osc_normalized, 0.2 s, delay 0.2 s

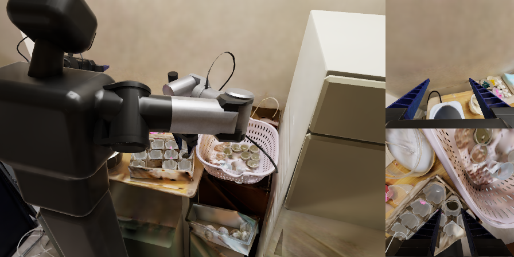R 302 -257 68, 6 -3 -100, -50 -87 0, 51. L 535 212 269, 94 -17 -30, -17 -99 2, 103. Camera -495 -507 840, 76 21 -62, 26 -96 0

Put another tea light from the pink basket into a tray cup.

[0.000, -0.001, 0.070, 0.000, 0.000, 0.000, 0.01, 0.000, 0.000, 0.000, 0.000, 0.000, 0.000, -0.99]
